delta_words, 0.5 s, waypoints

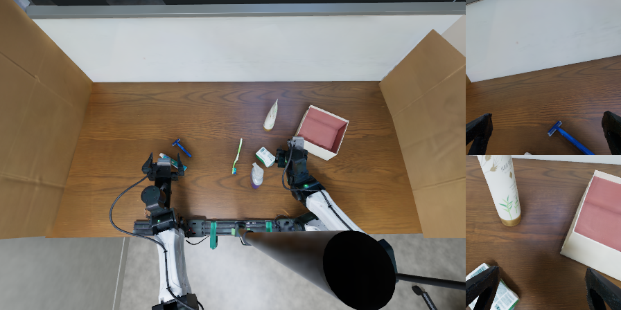R 239 760 292, 12 55 83, 99 -10 -8, 70. L -253 705 240, -8 9 99, 98 21 6, 92. Camera 903, 0 95 33, 100 0 0

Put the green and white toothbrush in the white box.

R left 151 down 4 away 31 tipnear 27 cw 8 tipleft 8 close 24 L left 122 up 39 near 52 tipaway 4 ccw 29 tipright 7
